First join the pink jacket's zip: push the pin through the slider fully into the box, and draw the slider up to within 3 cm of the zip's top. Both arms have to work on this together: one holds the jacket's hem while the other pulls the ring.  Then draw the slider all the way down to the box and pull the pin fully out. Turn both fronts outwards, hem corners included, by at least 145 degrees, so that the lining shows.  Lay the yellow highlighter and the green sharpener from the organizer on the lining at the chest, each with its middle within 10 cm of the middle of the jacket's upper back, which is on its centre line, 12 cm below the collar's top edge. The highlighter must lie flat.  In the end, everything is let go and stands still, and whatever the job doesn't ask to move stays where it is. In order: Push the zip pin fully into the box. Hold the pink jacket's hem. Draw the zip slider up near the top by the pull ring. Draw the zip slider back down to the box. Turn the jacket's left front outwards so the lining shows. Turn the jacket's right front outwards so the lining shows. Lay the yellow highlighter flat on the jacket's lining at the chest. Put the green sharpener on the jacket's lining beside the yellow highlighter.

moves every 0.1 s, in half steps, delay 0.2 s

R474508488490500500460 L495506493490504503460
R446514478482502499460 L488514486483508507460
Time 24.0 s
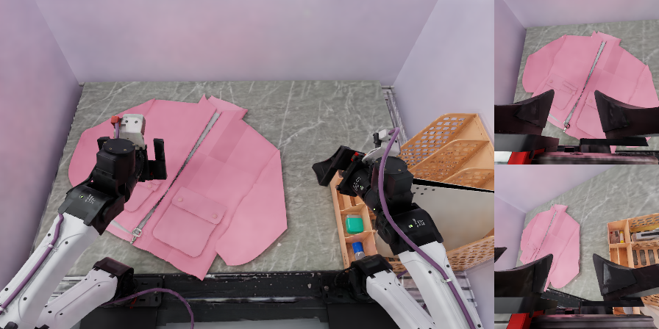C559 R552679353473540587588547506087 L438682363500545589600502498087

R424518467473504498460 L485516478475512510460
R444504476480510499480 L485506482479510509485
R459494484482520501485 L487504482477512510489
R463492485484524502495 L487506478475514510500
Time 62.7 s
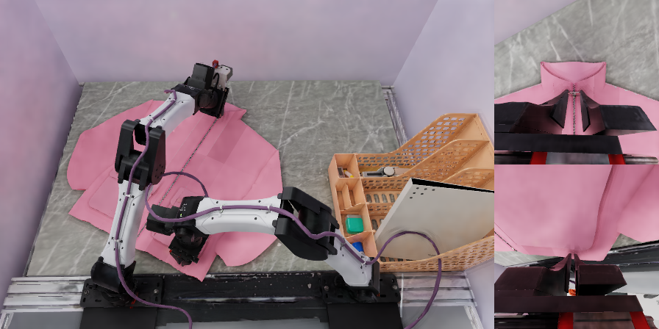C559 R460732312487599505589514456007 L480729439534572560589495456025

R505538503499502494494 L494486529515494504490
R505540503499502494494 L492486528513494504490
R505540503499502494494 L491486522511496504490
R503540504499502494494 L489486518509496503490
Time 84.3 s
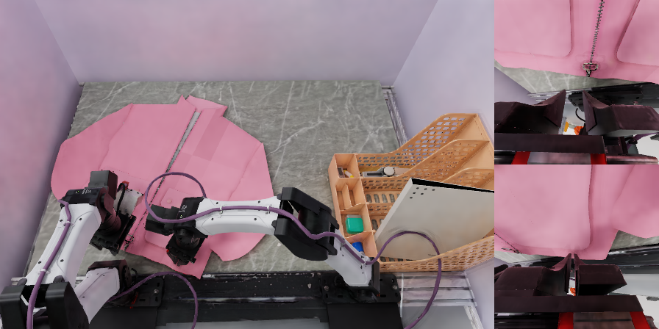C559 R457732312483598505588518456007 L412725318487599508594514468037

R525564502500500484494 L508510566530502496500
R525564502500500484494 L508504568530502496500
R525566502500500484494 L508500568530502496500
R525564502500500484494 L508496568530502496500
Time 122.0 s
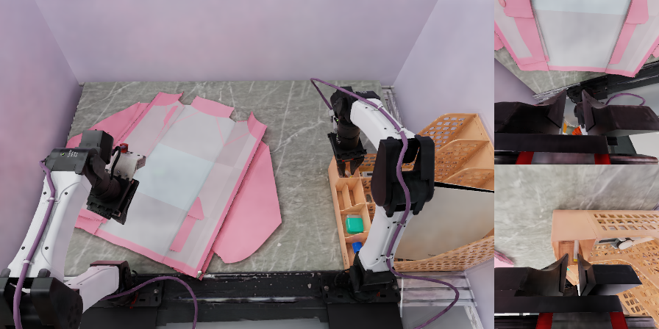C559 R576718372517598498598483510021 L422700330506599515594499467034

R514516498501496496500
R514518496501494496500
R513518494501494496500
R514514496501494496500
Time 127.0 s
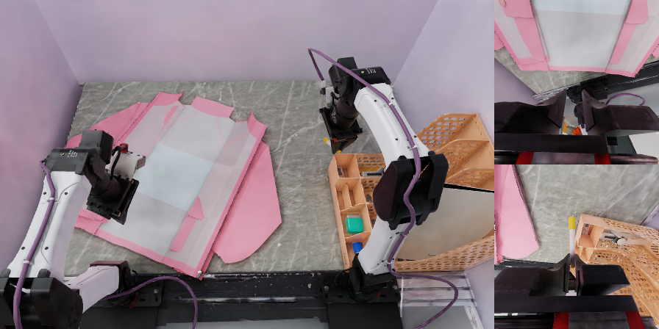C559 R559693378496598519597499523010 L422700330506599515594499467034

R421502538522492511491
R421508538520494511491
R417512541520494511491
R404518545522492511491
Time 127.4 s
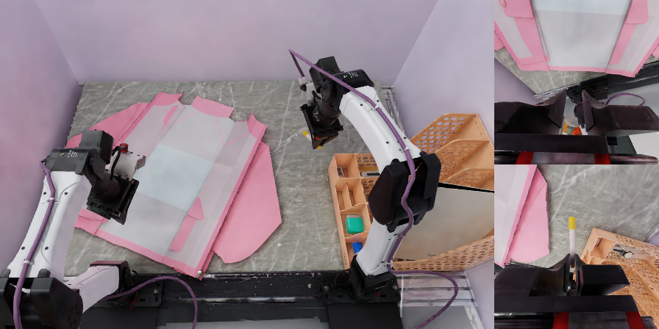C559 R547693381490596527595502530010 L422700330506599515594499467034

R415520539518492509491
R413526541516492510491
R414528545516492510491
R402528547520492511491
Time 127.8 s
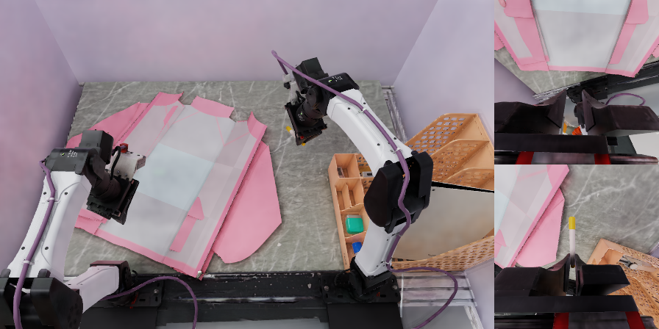C559 R535694384484593533593503536010 L422700330506599515594499467034

R413522541518492509491
R410516544520492511491
R408516546520492513491
R399518552522492513491
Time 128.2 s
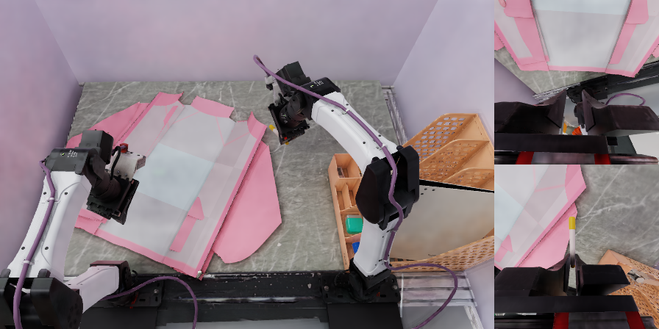C559 R525697387479591537591504542010 L422700330506599515594499467034

R408512546520492513491
R404506547522492513491
R401496553527492516491
R388492559529490518491
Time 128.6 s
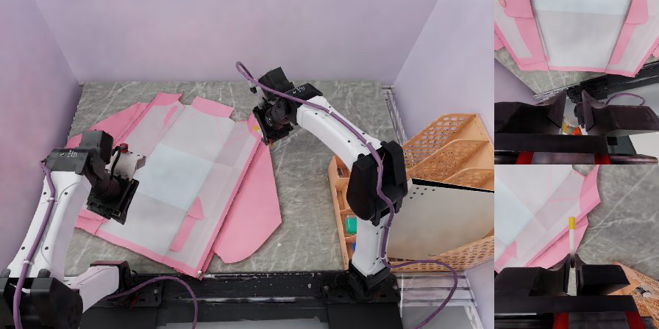C559 R514702390474589538588505548010 L422700330506599515594499467034

R403492553527492516491
R401496551527492516491
R399496552527492516491
R387494558529490518491
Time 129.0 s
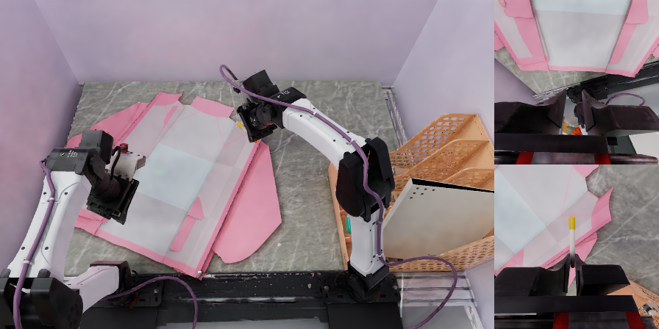C559 R503704394468585543584505553010 L422700330506599515594499467034

R401490551527492516491
R400492548526492514491
R400490548526492514491
R387488556529490518491
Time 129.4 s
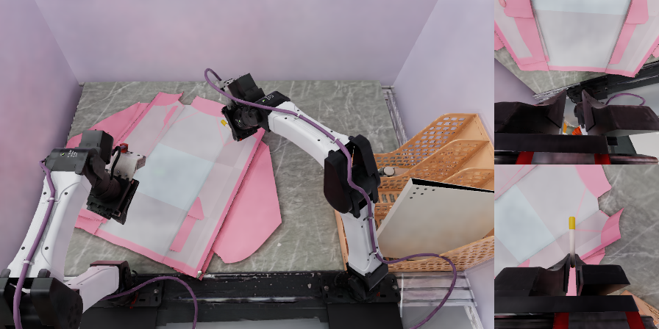C559 R492707397462581545581506558010 L422700330506599515594499467034

R402490547526490514491
R401494543526490514491
R399492544528488514491
R388488551531486518491
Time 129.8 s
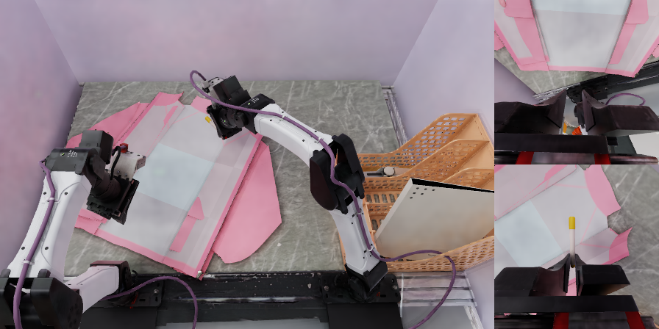C559 R480709401456576548578505562010 L422700330506599515594499467034

R403486543529488516491
R403496541529488516491
R401500539527488516491
R415492537526490514491
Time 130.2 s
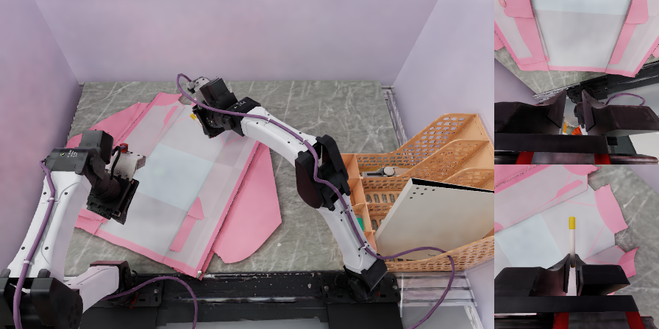C559 R469712406451571551574504567010 L422700330506599515594499467034

R428498531522492513491
R444504521516494510491
R449502524516498512491
R451506526516498512491
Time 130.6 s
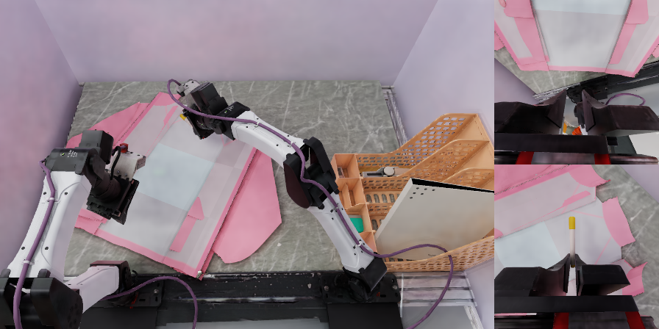C559 R462715408447568552571502570010 L422700330506599515594499467034

R457520521516498512491
R456528519514498510491
R464532516511498508491
R474538512509498505491
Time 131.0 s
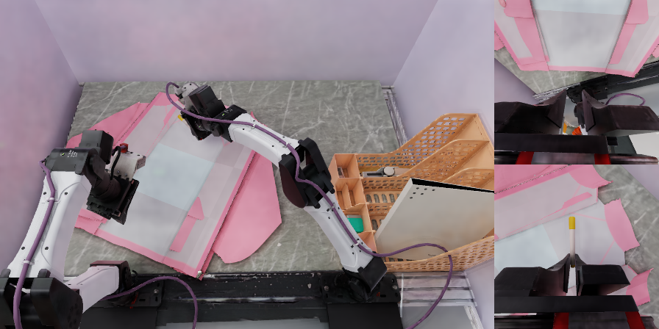C559 R460719411446565553571502570010 L422700330506599515594499467034

R481540507507500503491
R485534506507500503491
R487528506507500503491
R487524508507500503491
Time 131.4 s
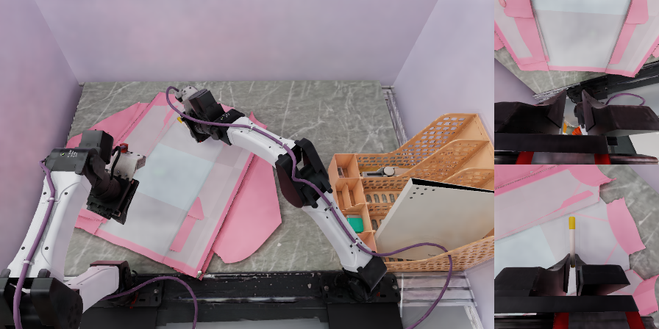C559 R460724411446566553571502570010 L422700330506599515594499467034

R487524510507500503491
R490524512507500503491
R492526511507502503491
R492526511507502503491
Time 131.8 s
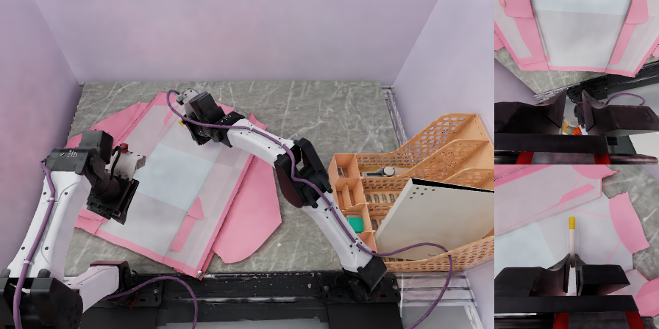C559 R460725411447566553571502570010 L422700330506599515594499467034

R492520511507502503491
R488512514507502503491
R488510514509502505491
R488510514509502505491
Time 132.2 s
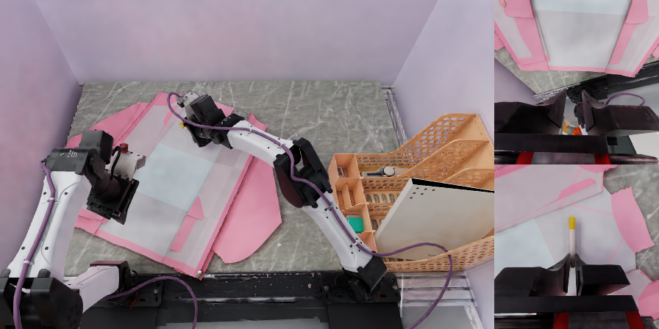C559 R460728410447567552571502570010 L422700330506599515594499467034

R488508514509500505491
R490506514507502503491
R492504511
R495500507
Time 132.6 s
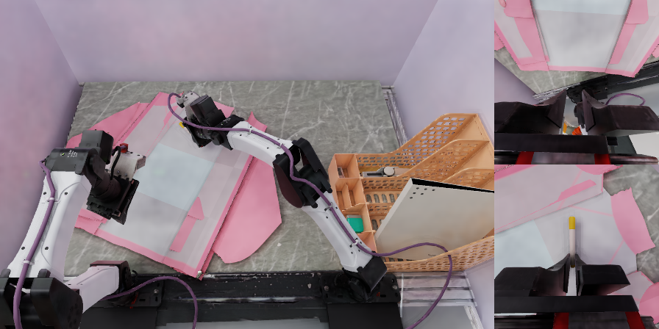C559 R460729411446566553571502570010 L422700330506599515594499467034

R497496505
R498496500
R498496498
R498496498
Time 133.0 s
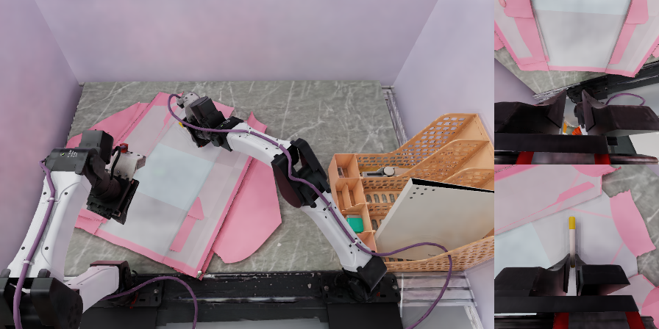C559 R459729412447565555572501569010 L422700330506599515594499467034

R498496498
R498496498
R498494498
R498496498
R497496496
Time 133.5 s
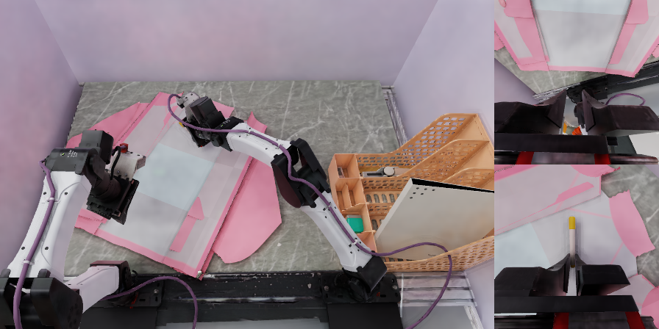C559 R459729412447564555572501569010 L422700330506599515594499467034

R499498496
R499502496
R499502496
hold
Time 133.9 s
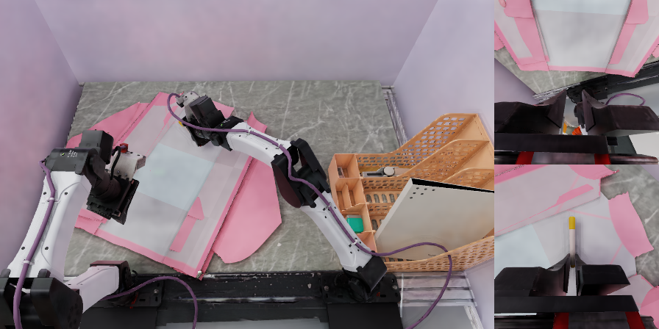C559 R459729412447564555572501569010 L422700330506599515594499467034

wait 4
R505502503
R507504507
R512508510
R514510514
R517512516
R515512516
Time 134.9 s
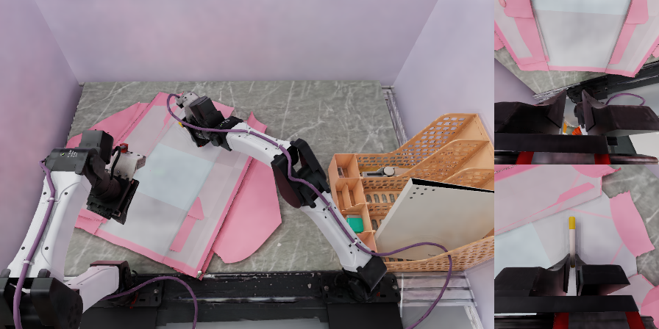C559 R459729412447565555572500570010 L422700330506599515594499467034

R512512512
R512510510
R510508511
R510508511
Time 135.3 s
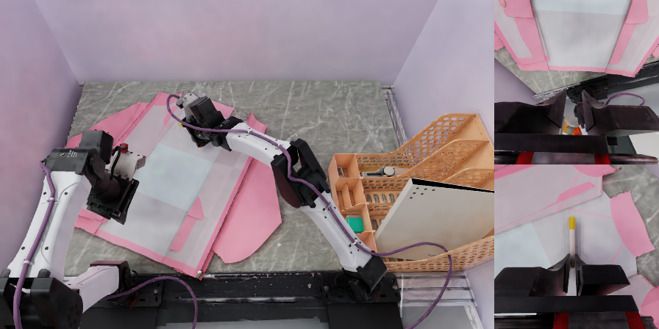C559 R459729412447565554572500570010 L422700330506599515594499467034

R512508510
R510508511
R509508509
R507510505
R502510498
R497506494
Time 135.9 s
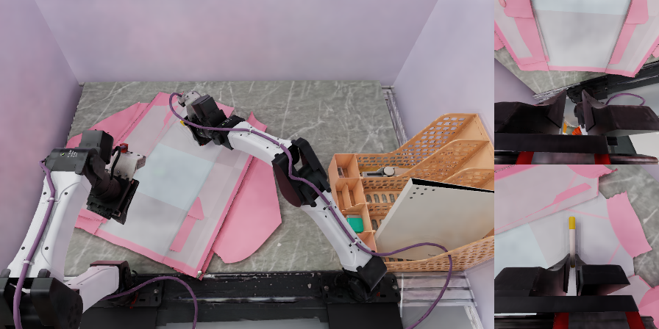C559 R461730414447564555572500569010 L422700330506599515594499467034

R495502495
hold
hold
R500500500500500500514
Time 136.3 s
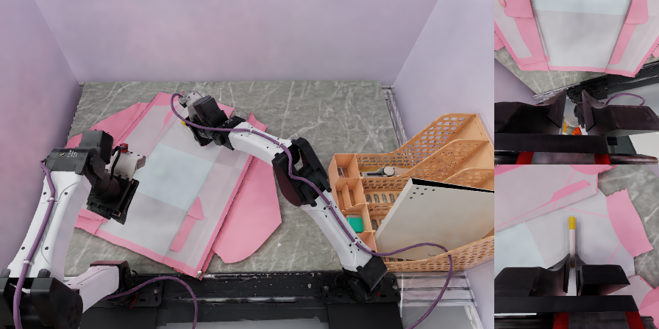C559 R461731414447565555572501569010 L422700330506599515594499467034

R502500500500500500510
R502500500500500500509
hold
hold
hold
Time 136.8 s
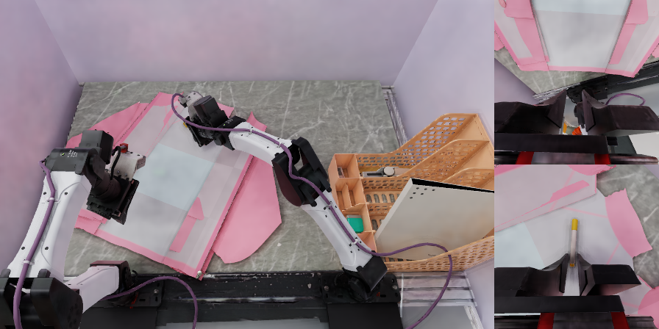C559 R461731414447564555572500569020 L422700330506599515594499467034

R500470500502500502500
R498440502505500505500
R502416498505500503500
R505394495
R521368477
R537344462505500505500
R529350467507500509539
R538368460502496502539
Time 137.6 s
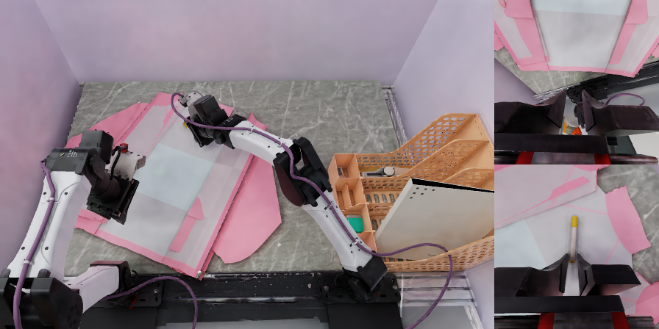C559 R464727412448567553572500569020 L422700330506599515594499467034

R545402451497492492528
R566446431485488480500
R561468434483488478500
R563460434483488478500
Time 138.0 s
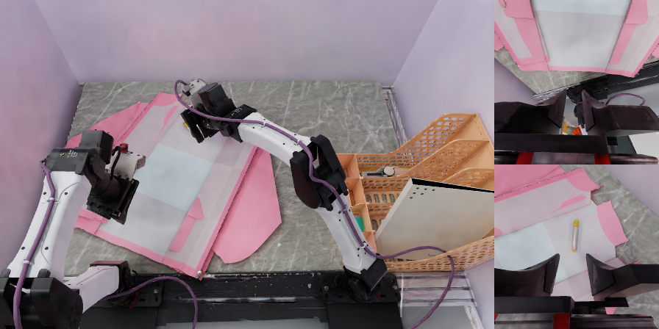C559 R468712406447566552570500571058 L422700330506599515594499467034

R566448431483488478500
R577444422482486476500
R567442435485490482500
R569442433485488480500
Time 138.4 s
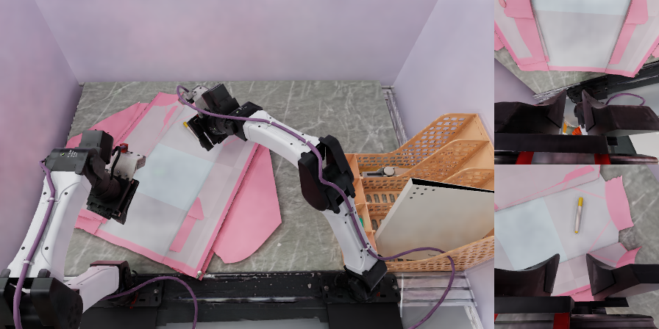C559 R475712397452577542566500575058 L422700330506599515594499467034

R572448428483488478500
R581454419480486475500
R568452431485488480500
R574450430485488480500
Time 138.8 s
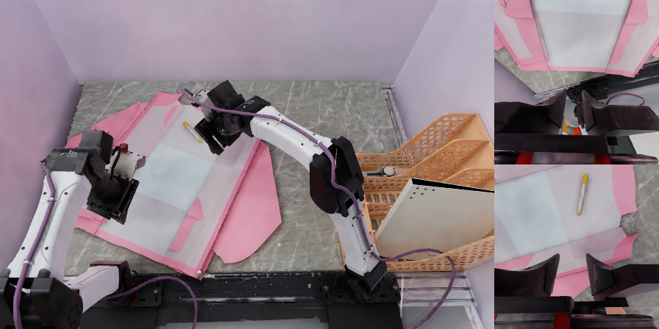C559 R483708389457584534561500579058 L422700330506599515594499467034

R580454427482486476500
R593462419480486473500
R577466434483488478500
R581468433486486474500
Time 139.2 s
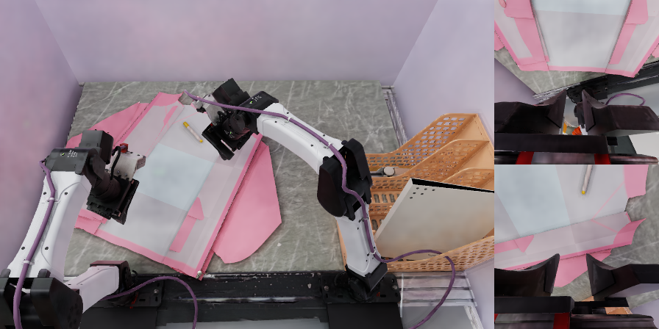C559 R491705382464590525556499583058 L422700330506599515594499467034

R585468431487484470500
R587470430487484468500
R598472428488482463500
R607472429488482461500
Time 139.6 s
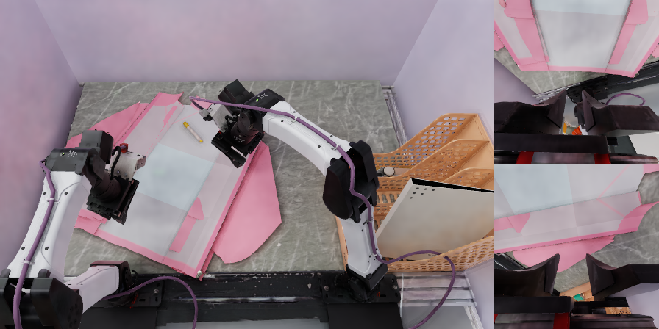C559 R499704375472595517551500586058 L422700330506599515594499467034

R605474433490482463500
R607474433490482461500
R609474433490480459500
R604474436490480461500
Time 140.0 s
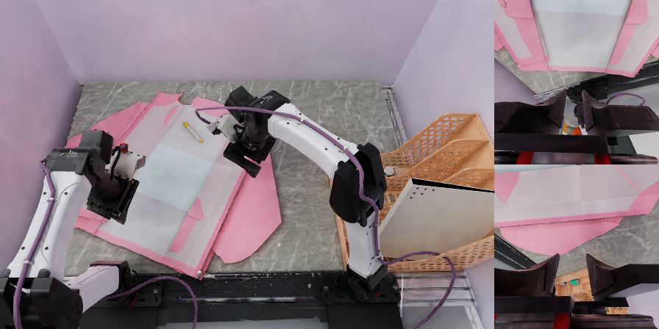C559 R510704368485598510543497590058 L422700330506599515594499467034

R607474433490480459500
R611474433490480459500
R606474437490482459500
R608472435490480459500
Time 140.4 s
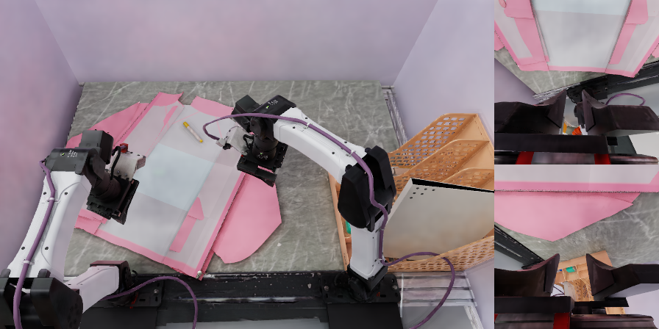C559 R523705360502600504533495594058 L422700330506599515594499467034

R608472435489478457500
R604474436490478459500
R605470433489478457500
R605470433489476455500
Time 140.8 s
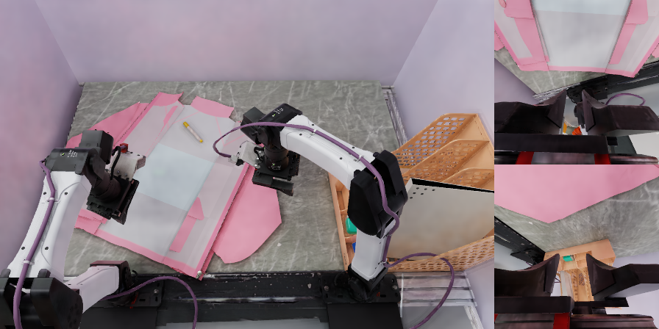C559 R534705354515599501526495596058 L422700330506599515594499467034

R600470436489478457500
R603470434487476455500
R606470435487476453500
R600470440487476455500
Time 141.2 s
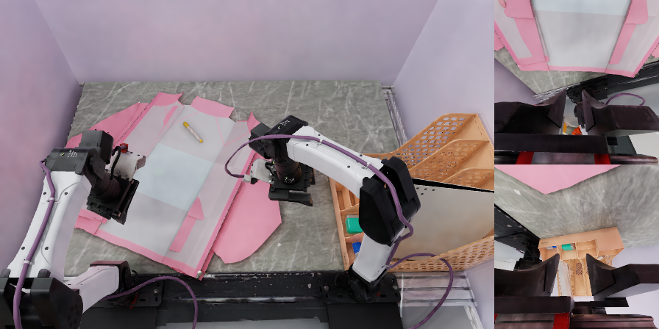C559 R545705347529596499517496598058 L422700330506599515594499467034

R599484447488478459500
R598498455491482465500
R580496466494486471500
R564506482497490480500
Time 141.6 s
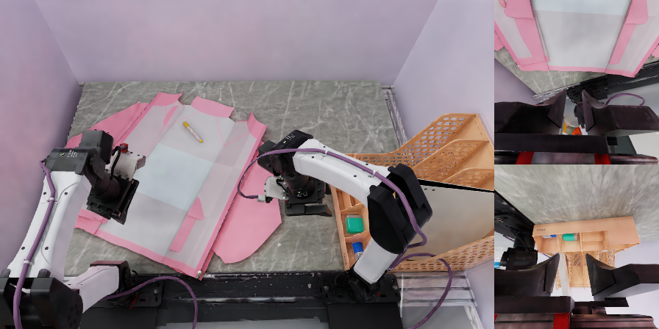C559 R557707339544590496508500600058 L422700330506599515594499467034

R548512497502492488500
R548522499500494490500
R544518499501494492500
R537510503503494491500
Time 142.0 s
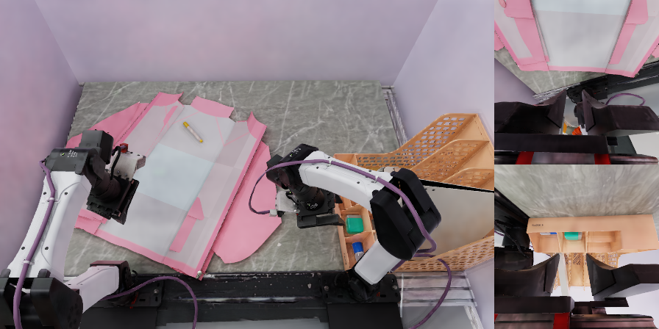C559 R563713336548587496505502600058 L422700330506599515594499467034

R531504501503494493500
R530498499501496492500
R528494498501496492500
R528490498500496490500
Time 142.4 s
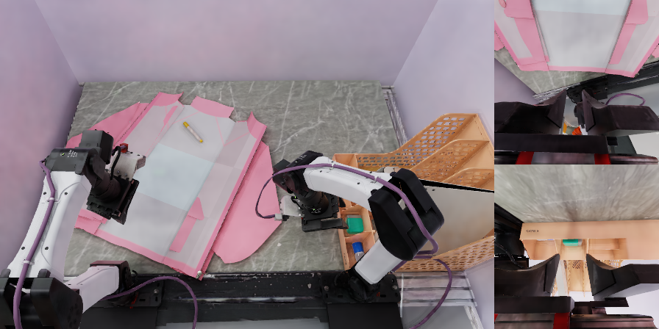C559 R566718337548588497505501600058 L422700330506599515594499467034

R527490494499496490500
R529490494499496490500
R529490494499498490500
R527486494499498490500
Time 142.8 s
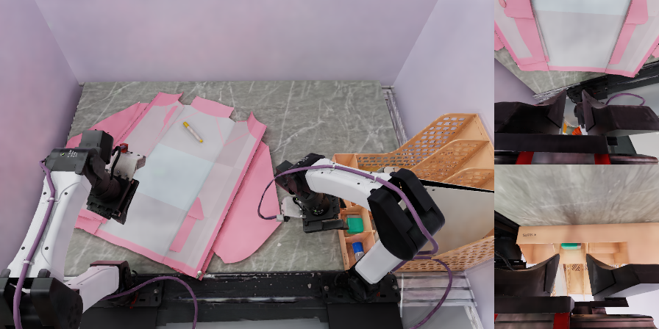C559 R567720337547588498504500600058 L422700330506599515594499467034

R523480494499496490500
R521478493498496488500
R523476490498496488500
R523476490498498488500
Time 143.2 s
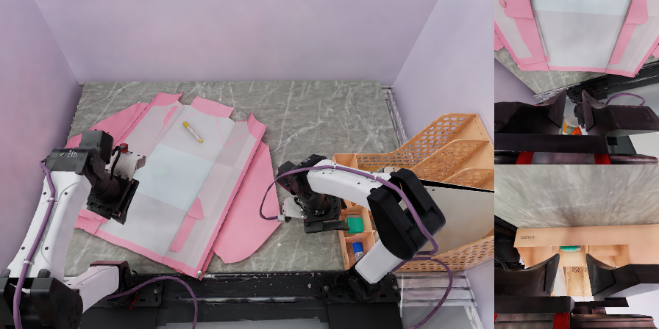C559 R568721337547588498504500600058 L422700330506599515594499467034

R523476490496498488500
R521476491496498488500
R518480487495498491500
R514484488495500493500
